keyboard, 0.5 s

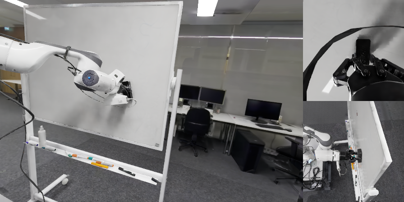R -149 134 880, 30 25 92, -94 26 23, 51. Camera 702, 2 20 98, 99 -11 0

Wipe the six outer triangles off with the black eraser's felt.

> a18 f16 s115 k2 e5 j7 x39
